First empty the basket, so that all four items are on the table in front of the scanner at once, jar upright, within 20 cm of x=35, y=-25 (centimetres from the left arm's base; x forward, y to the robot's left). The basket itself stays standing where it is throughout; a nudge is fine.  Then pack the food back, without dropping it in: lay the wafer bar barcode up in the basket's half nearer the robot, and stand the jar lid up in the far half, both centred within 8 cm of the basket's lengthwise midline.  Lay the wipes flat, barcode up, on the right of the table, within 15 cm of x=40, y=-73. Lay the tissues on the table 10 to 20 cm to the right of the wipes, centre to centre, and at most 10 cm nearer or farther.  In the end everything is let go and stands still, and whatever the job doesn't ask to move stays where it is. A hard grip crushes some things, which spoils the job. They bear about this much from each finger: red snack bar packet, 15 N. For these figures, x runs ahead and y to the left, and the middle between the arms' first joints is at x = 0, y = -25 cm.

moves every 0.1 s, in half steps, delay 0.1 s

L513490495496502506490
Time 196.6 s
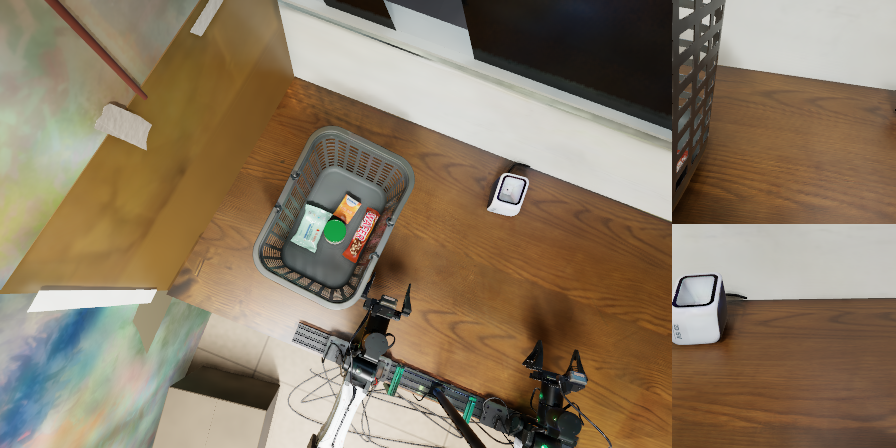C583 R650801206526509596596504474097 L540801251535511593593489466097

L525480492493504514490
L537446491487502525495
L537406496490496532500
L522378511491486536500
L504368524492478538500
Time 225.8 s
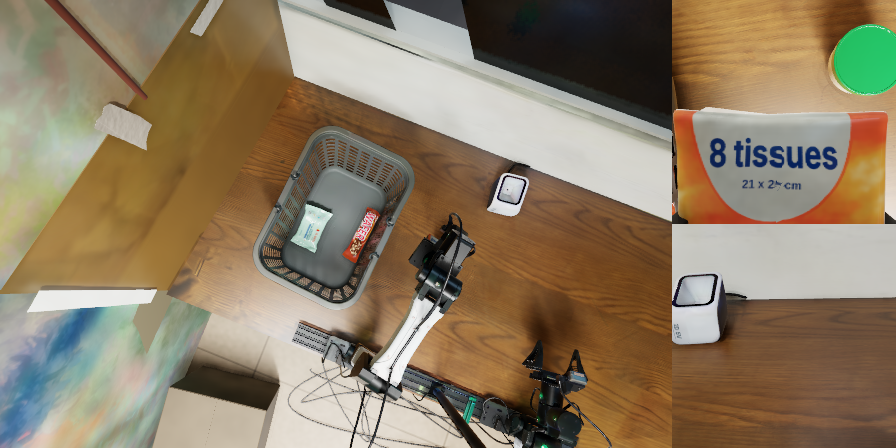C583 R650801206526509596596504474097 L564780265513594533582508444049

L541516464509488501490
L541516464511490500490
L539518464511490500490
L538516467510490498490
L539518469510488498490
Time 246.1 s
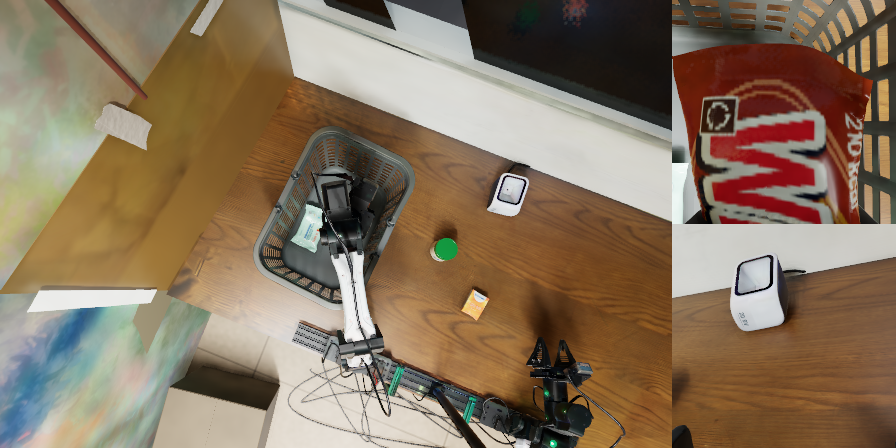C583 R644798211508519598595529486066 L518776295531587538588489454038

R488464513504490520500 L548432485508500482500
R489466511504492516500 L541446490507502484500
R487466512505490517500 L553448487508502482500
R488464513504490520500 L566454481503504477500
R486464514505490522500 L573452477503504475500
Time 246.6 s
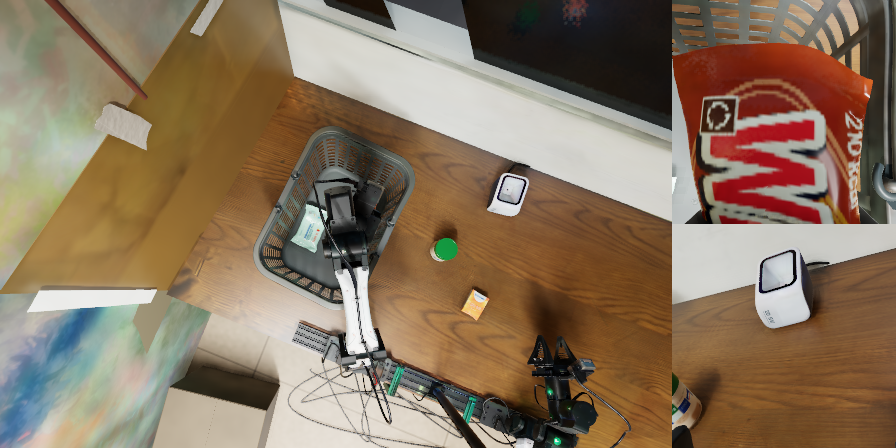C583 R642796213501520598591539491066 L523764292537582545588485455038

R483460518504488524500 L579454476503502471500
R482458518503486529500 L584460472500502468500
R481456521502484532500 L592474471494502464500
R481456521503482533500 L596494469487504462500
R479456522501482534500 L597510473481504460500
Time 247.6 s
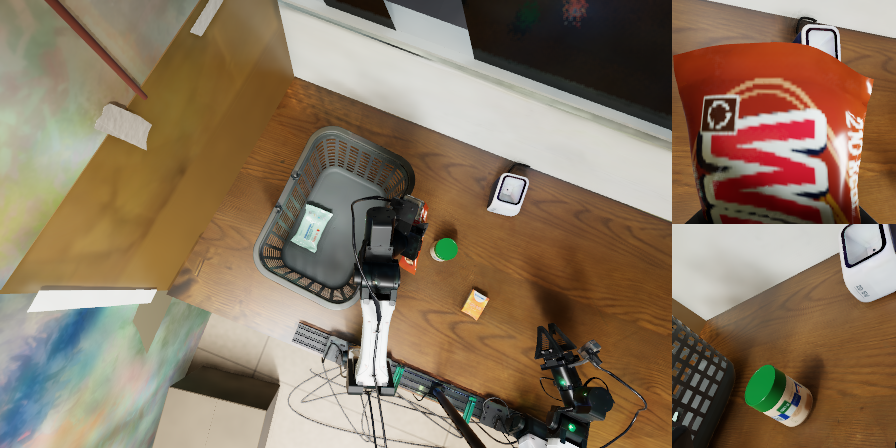C583 R636788221475519595570571504066 L554752282566561545575453453038

R478456520499480535500 L594530461466510460500
R477456518497480534500 L594532459464510461500
R479456517497480534500 L593534457462512461500
R479454517498480533500 L592536456461514462500
R477456518497480534500 L589538455457514464500
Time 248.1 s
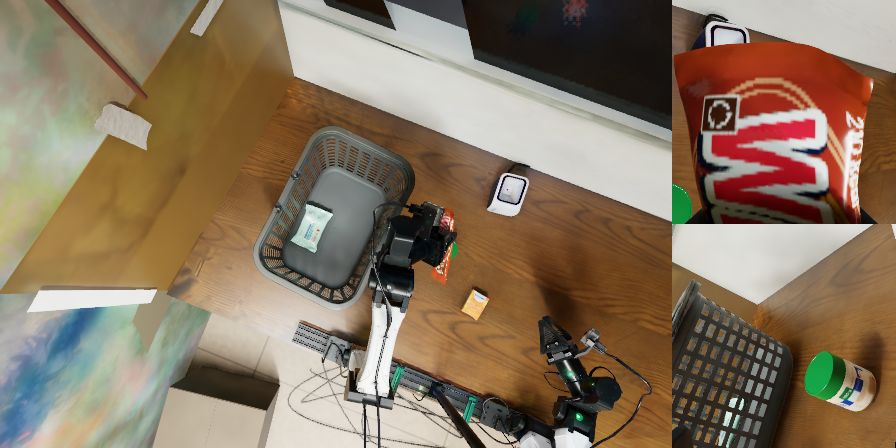C583 R633783225461516591553584508066 L570753276581546535558432455038

R477458518494478533500 L589540453455516464500
R477458518494478533500 L588542451454516467500
R479458517494478533500 L585544450452518468500
R476460516491476532500 L585546448451520470500
R475460517490476532500 L582548447450520473500
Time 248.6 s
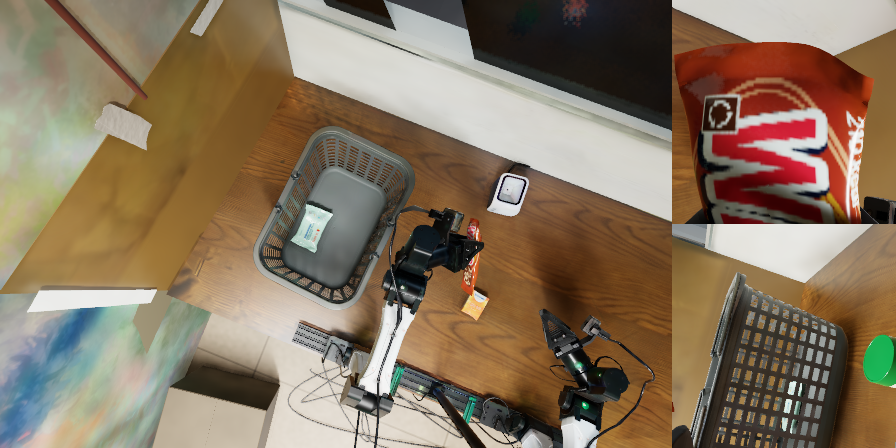C583 R630778230449511585534594509066 L587755269593529522536415461038

R475458517491476532500 L582552447449522476500
R474458515490476532500 L579552446448522478500
R476462516487476531500 L578556448447524481500
R476462516486476529500 L577564451444524484500
R480470510489480522500 L558570467450518495500
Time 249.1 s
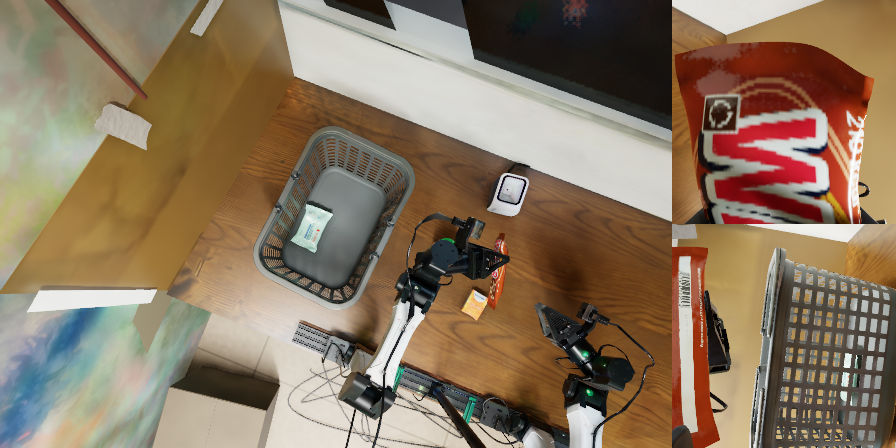C583 R627772234437505578515599506066 L602754261599510505511405471038

R482472508491482519500 L551574472450516499500
R484474509492484516500 L548566476460514497500
R485472511492484516500 L549564471462516498500
R488476507493488514500 L542568476464514502500
R490478506494488511500 L537566480467512503500
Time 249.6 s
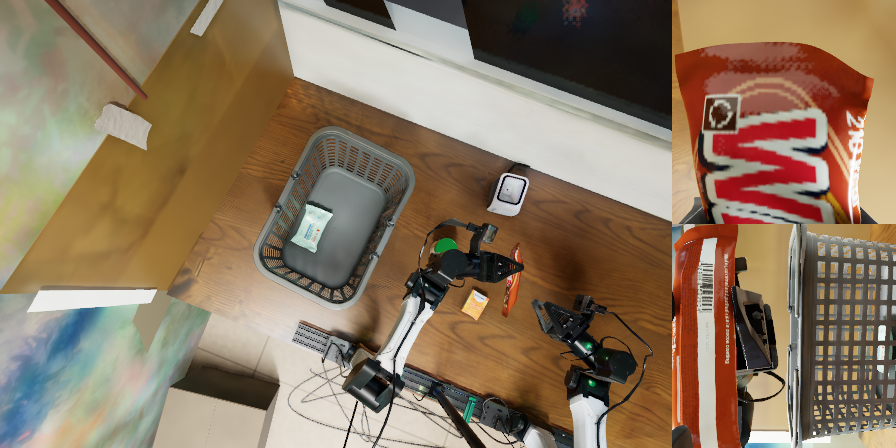C583 R625769236430502572504600501066 L609758256600502496501401486038

R492480506497490508500 L534562482471512503500
R492482506497492508500 L533562484474510504500
R492482506498492505500 L531562485474510506500
R492482506498492505500 L529562486477510507500
R494482507500492504500 L529560486479510507500
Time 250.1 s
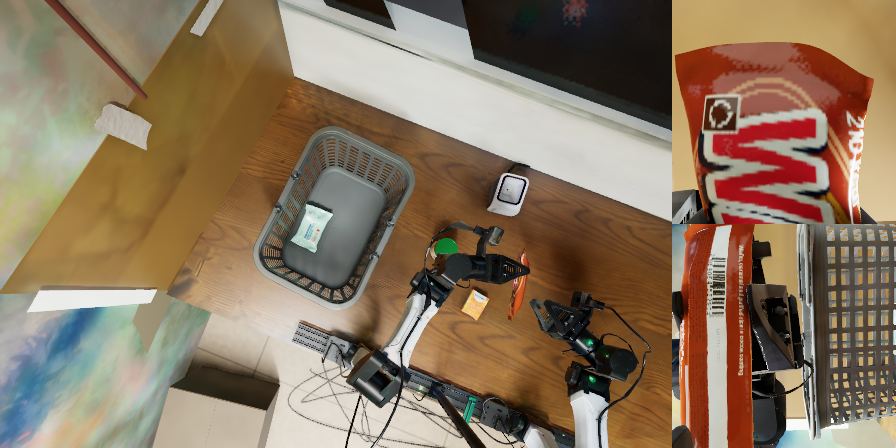C583 R624768236428501569500600498066 L613759254600498492497400494038

R493482505500494504500 L526560485481508506500
R495486504499494503500 L523560486482508508500
R495486504 L518558491484506509500
R497486503 L515554494486504508500
R497488503 L515554494489504509500
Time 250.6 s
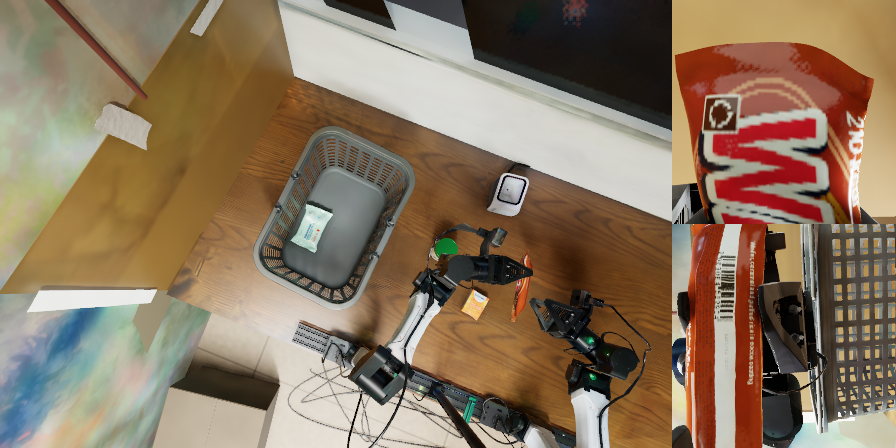C583 R623767237426500567498600498066 L615759253599496490496400498038

R497492503 L515554494489504509500
R498496501 L515554494489504509500
L512546497490504508500
L507526497495502504500
L503508497
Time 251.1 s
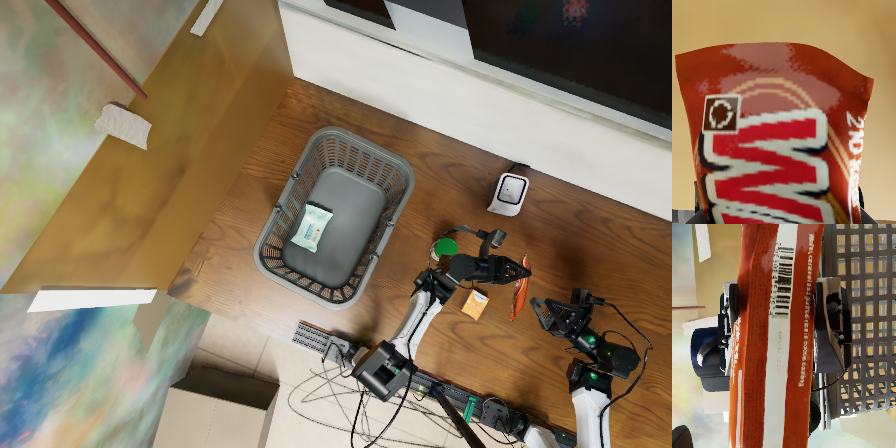C583 R623766237425500567498600498066 L616766253599499489500400503038

hold
hold
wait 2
R487496505496502502495
R474492511491502504495
R461488516493502503495
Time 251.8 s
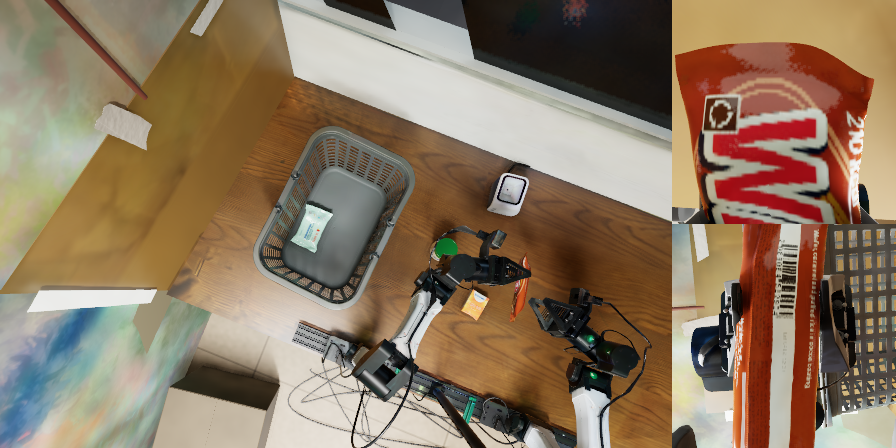C583 R620767237424502565496600493062 L617766252599499488500400503038

R463480520498504501495
R467480520498506501500
R479484517498508501500
R485490515500508500500
R488492513502508499500
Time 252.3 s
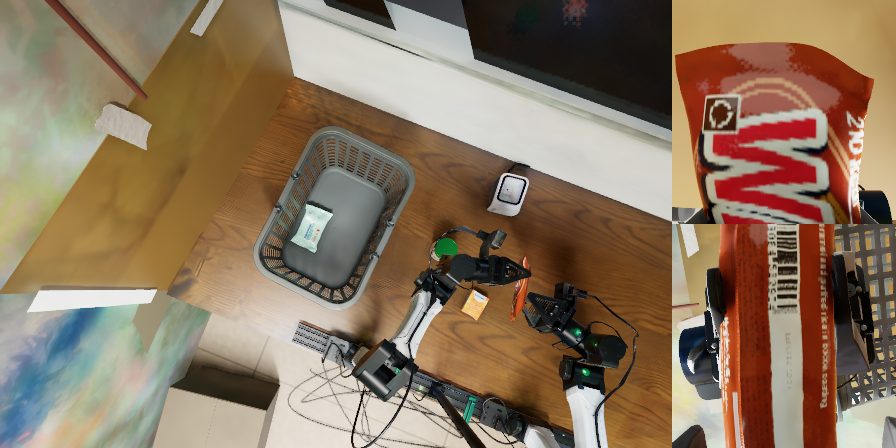C583 R613765240423503564495599489057 L617766252599499488500400503038

R487494512503508501500
R489494511503508501500
R490496513502506499500
R492498512502506499500
R494498511502506499500
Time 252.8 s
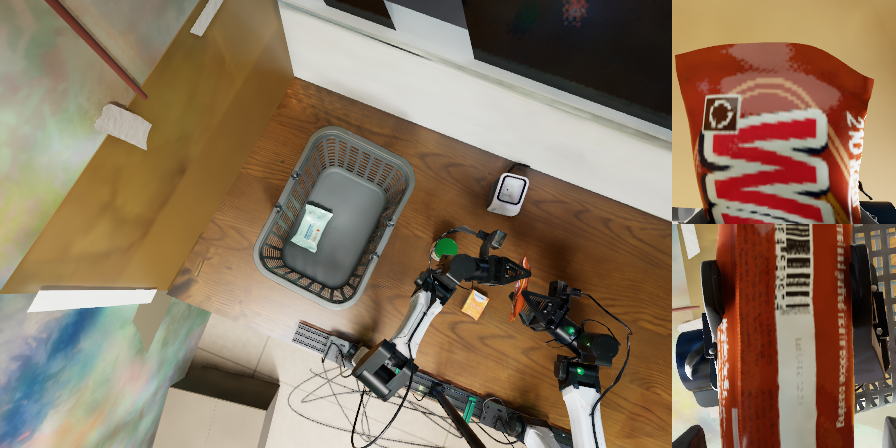C583 R609764241423503564495599490057 L617766252599499488500400503038

R497500510502506499495
R504500509502506499495
R506500508500506500495
R505500507500504500495
R505500507502504499495
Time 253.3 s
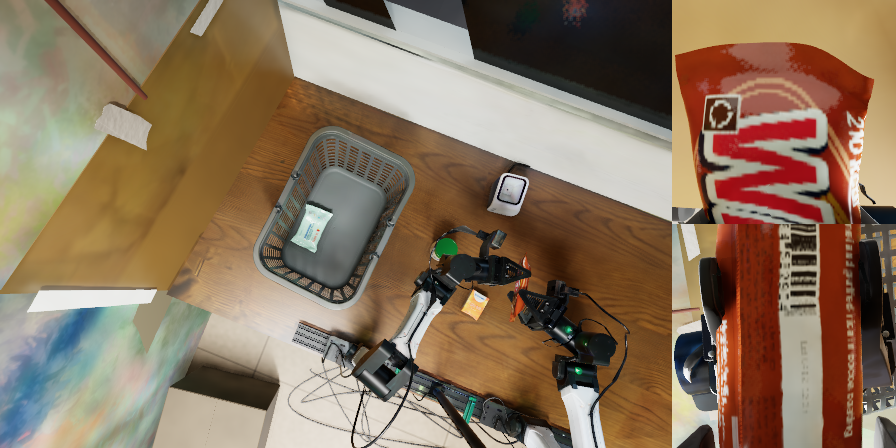C583 R608764242424503565495599490049 L617766252599499488500400503038

R504502505500504500495
R502502504500502500495
R501500502502502499495
R500500500502500499495
R500500500500500500495
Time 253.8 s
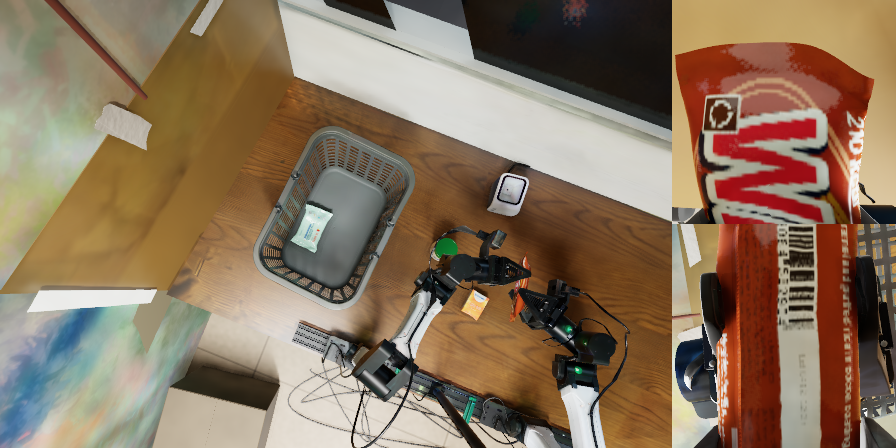C583 R609765243425503566495599490041 L617766252599499488499400503038

R500500500500500500495
hold
hold
hold
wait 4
L500500500500500500525
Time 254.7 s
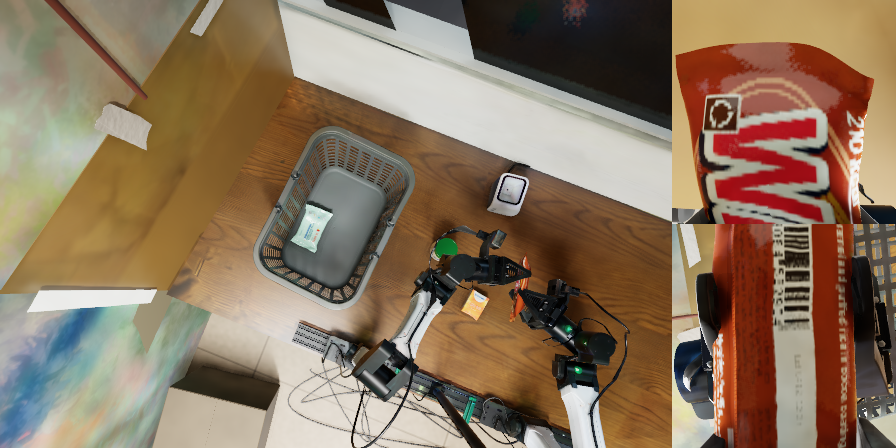C583 R609765243425503566495599489039 L617766252599499488499400503038

L500500500500500500525
L500500500500500500513
hold
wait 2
L487500505
L472500511
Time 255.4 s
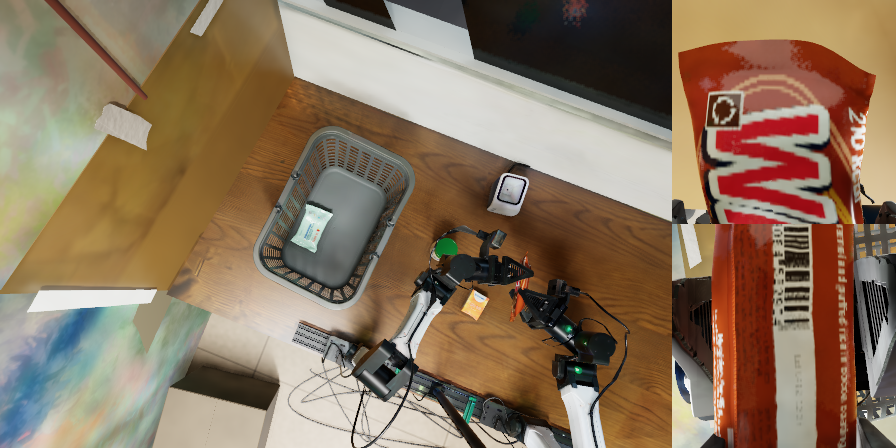C583 R609765243425503566495599490039 L617766252599499488499400503062

R497506497499500498500 L449500519
R491512495498500494500 L432494528
R485522491495502489500 L419484534504496498500
R482526488498502484500 L417478530506496498500
R479526485502502478500 L418474527509492501528
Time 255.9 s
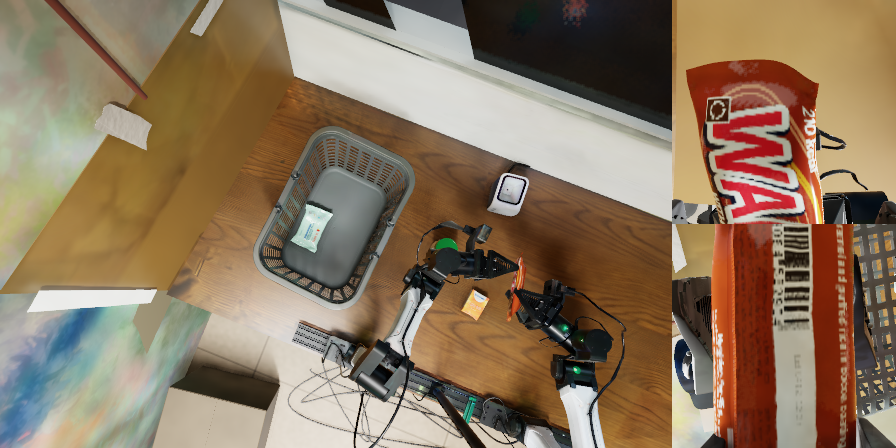C583 R607769242425510566497598483039 L606767257599500490500400503062

R479528485505502474500 L418476527510490504528
R479530485503504471500 L419474529518484506514
R481532484502504469500 L420468531524482505500
R481530486504502468500 L420462533531478507500
R482526488504502468500 L422454536535476507500
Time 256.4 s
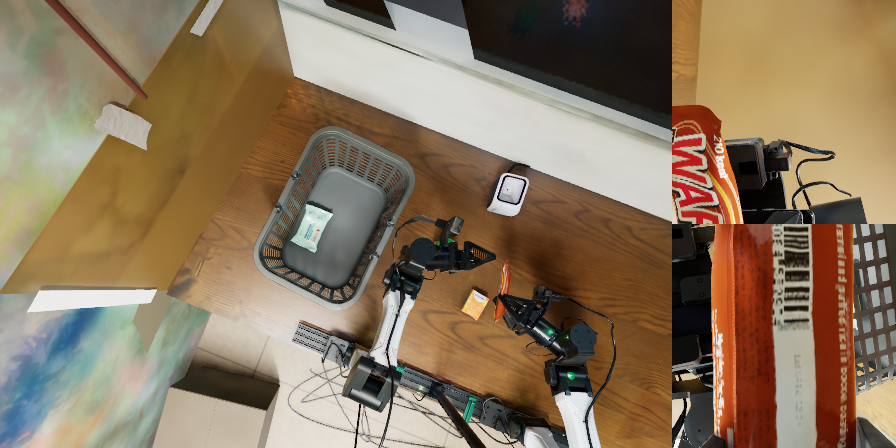C583 R601779238428526564513596475039 L590768263600508500508400504090

R483526490503502466500 L423444538541476509500
R483522490503500466500 L424440540544476512500
R485520491503500466500 L422442541545474516500
R487522490503500464500 L420446542548474517500
R488522492501498465500 L419450544548472521500
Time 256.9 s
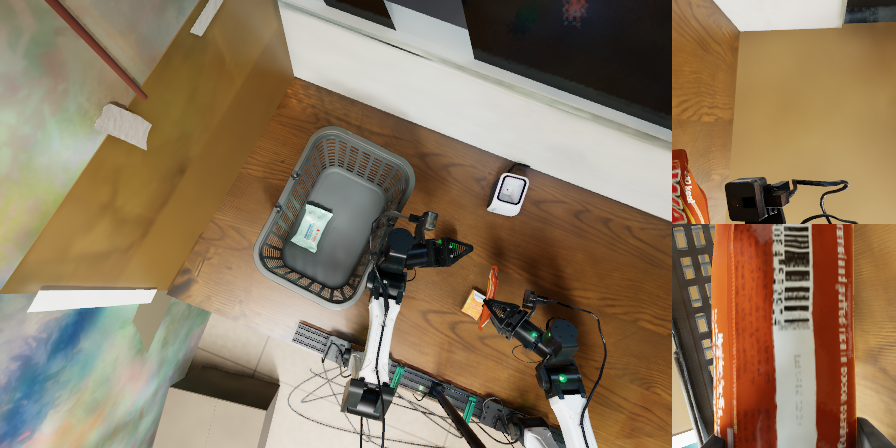C583 R596788234434545560532589469039 L575763269597517515518402494090

R489522494501498465500 L419456544547472524500
R490524496502498467500 L416460543546472528500
R488532496497498467500 L414464544544474534500
R490540496494498466500 L412468543543476536500
R490540497493498466500 L411472545544478538500
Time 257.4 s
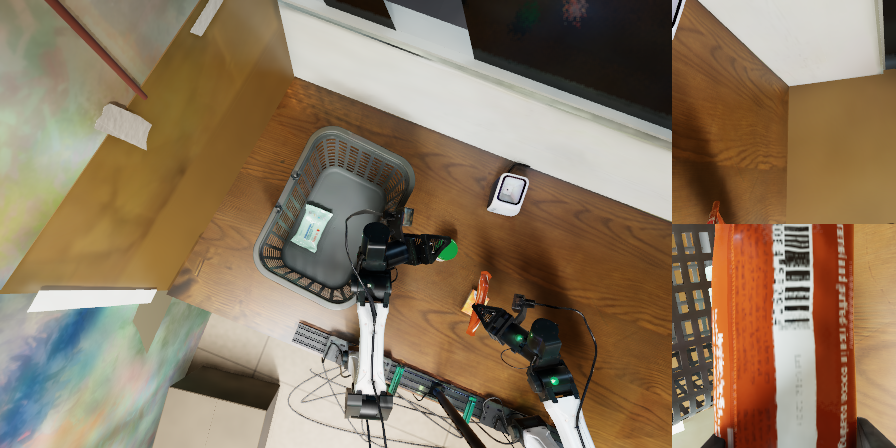C583 R592794231442560555551579466039 L560760275590529533536408483090

R492540497493498466500 L411490547538478540500
R493538494493498466500 L410502550532480541500
R493538494493498466500 L411510547526482543500
R492538492493498468500 L411514545525484544500
R492540492493498468500 L411520541522486543500
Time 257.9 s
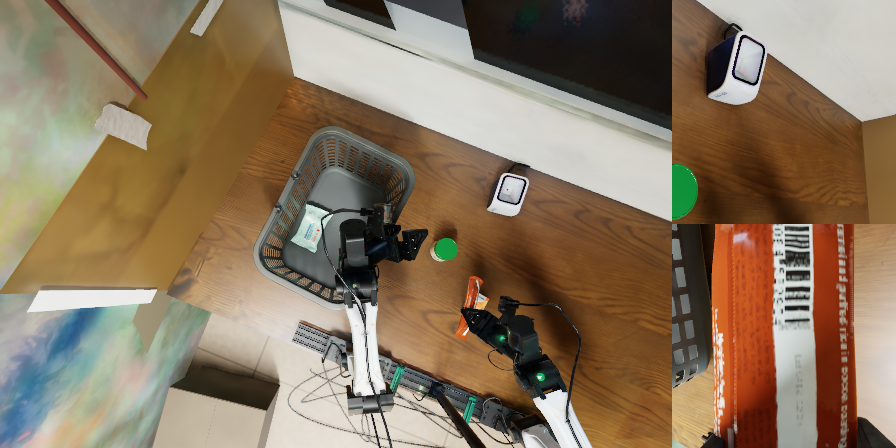C583 R588802228453575547567565463039 L545762281577543546558422476090

R494540492493498466500 L410524539519488542500
R494540492493496466500 L412530538518490543500
R497540493493496466500 L413532536513492542500
R497542493493496466500 L416536532510494541500
R496542495493498466500 L418538532509494542500
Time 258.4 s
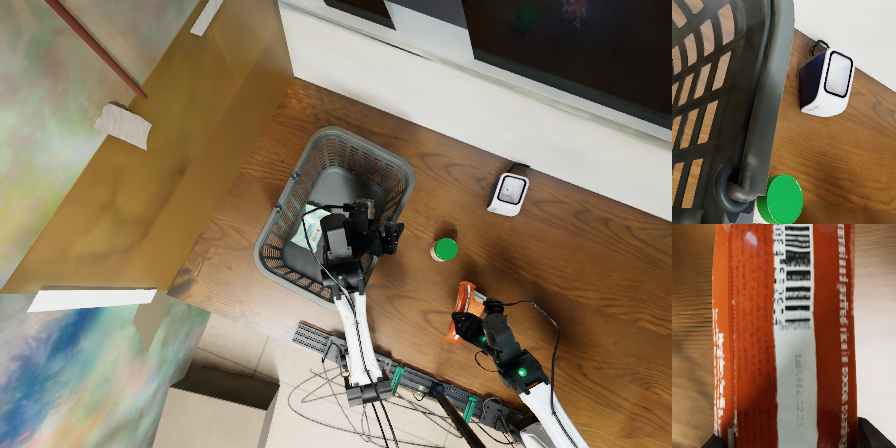C583 R585810224468586539580547462039 L531770286564557552575438475090

R495542498493498466500 L419544529509496542500
R496542502494498466500 L420546526506496541500
R497546508494498466500 L421550524502498542500
R498546512494498466500 L422556521500498541500
R499548518497498467500 L422560521498500542500
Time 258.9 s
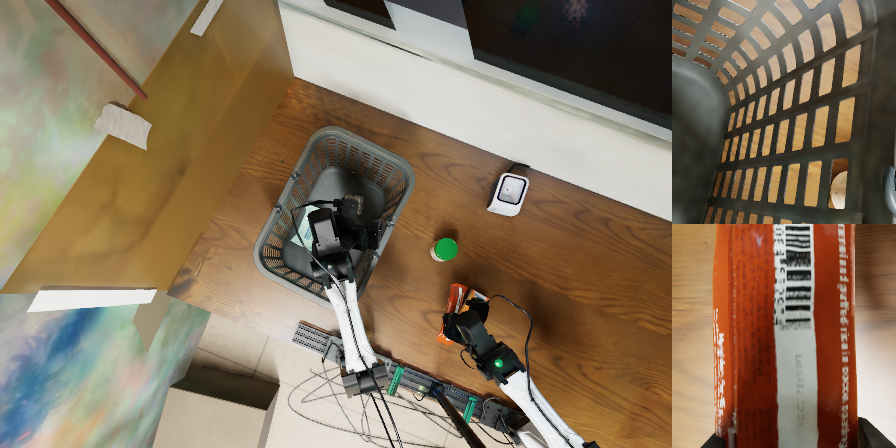C583 R582819223485593532589527464039 L520781290550569552586457473090

R500546522498498468500 L423560519498500542500
R502544525498496468500 L424564516497502540500
R503544527499496470500 L426568515495502541500
R503544529499496472500 L427578511493502540500
R504544526500496474500 L428582508490502539500
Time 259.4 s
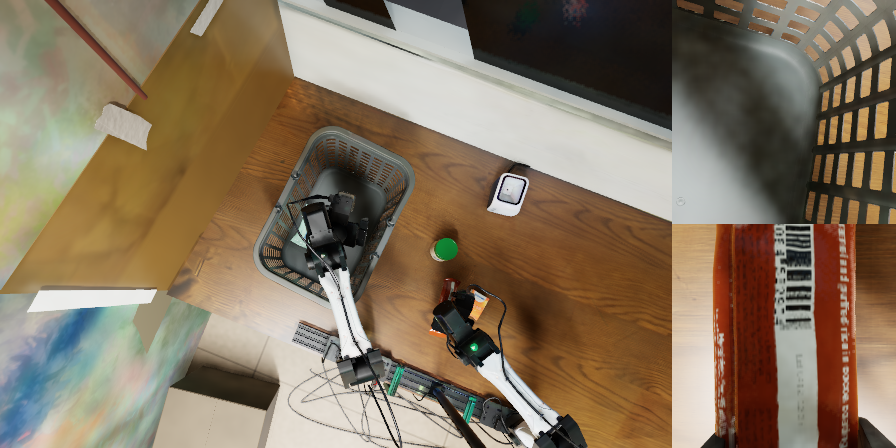C583 R579828228499595530593511466039 L510792293535580549593478470090

R506546526501498476500 L429582506488502539500
R505548524500498478500 L429582506488502539500
R506550519501498482500 L431582505488502539500
R505548517503498486500 L432582502487502538500
R508534510502498488500 L445560499488500529500
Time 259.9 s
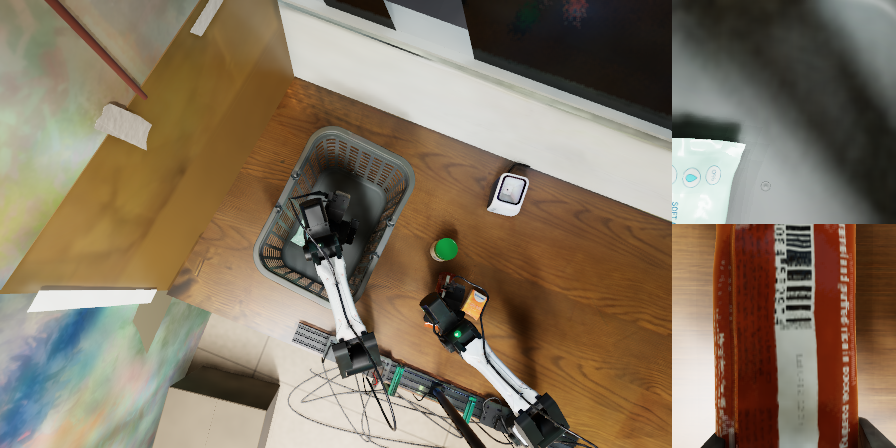C583 R579837233508595531594503467039 L501807295519588544594497465090

R510534503498498490500 L451552496489500526500
R511536500499500492500 L454546499493500525500
R510538498499500492500 L456548499492500523500
R514538492496500491500 L461546494491498519500
R516538487496500491500 L465538495490498517500
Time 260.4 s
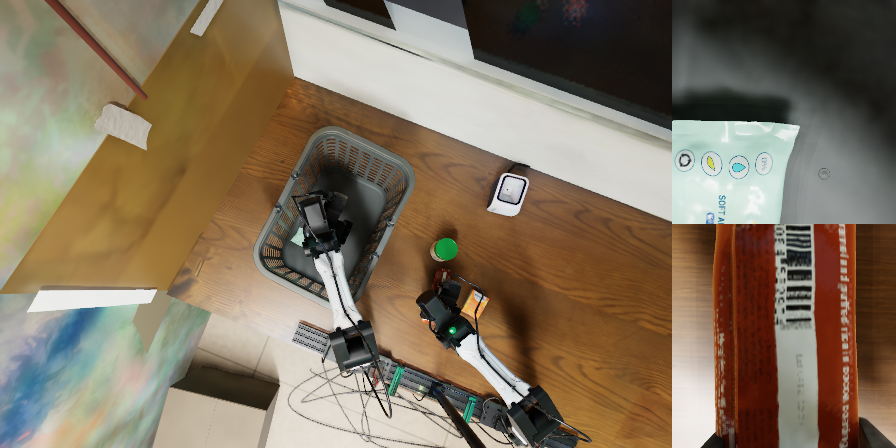C583 R578841235508594532595503468039 L496815295509591540592508462090

R518538486494500492500 L468532496491498515500
R521538483494500490500 L470528500493498514500
R522538480494500490500 L472528501495498513500
R522538480494500490500 L473528498495496513500
R522538480494500490500 L474528495494496511500
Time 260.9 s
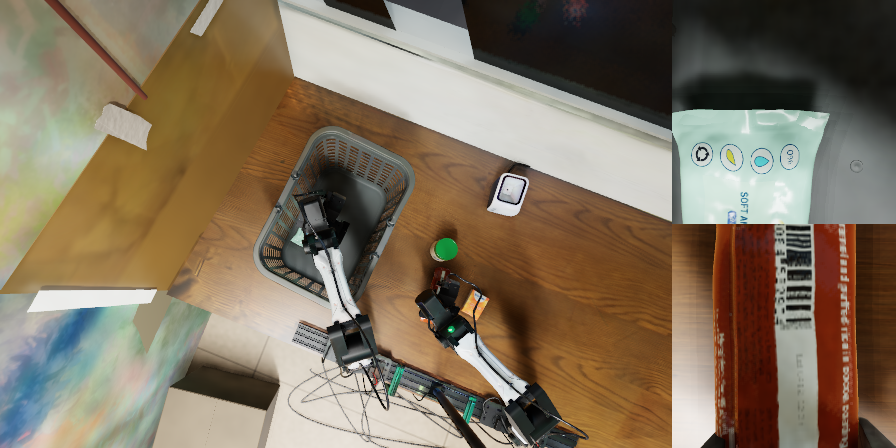C583 R577842235508594533595504468039 L493819296503592538591513461090

R522538480494500490500 L479526496493496509500
R522534480493500488500 L481520497494496507500
R522532480491500489500 L483516496496496506500
R520528481494500490500 L486514497497496503500
R519526483494500490500 L486512497497496503500
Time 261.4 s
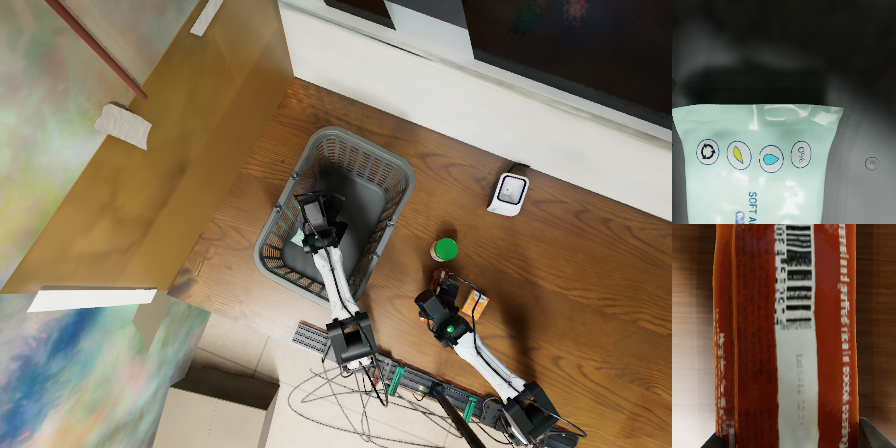C583 R577844235508594533595503468039 L492821296501593537590515460090

R521524483494500490500 L486512497
R517522484494500492500 L488510498
R514516488495500493500 L490506497
R508508492 L494504496
R506506493 L495502498
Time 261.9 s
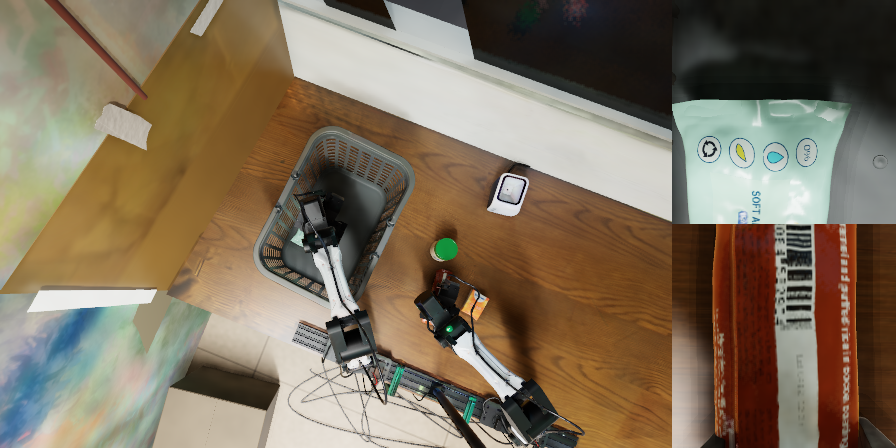C583 R579846234511594532595499468039 L491822295499593536591516461090

R502506495 L495500498
R502506495 L496498500
R501504497
R501504497
hold
